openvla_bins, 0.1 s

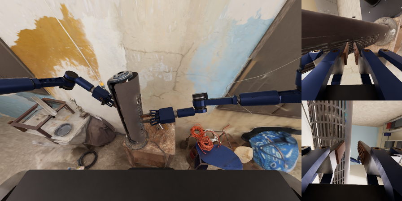R -45 108 605, -98 17 13, 3 71 -70, 29. L -204 44 674, 78 58 25, -56 45 69, 12. Base. Camera 858, 0 -71 -71

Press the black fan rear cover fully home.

127 128 128 128 127 128 102 128 128 128 128 128 128 47 128 128 128
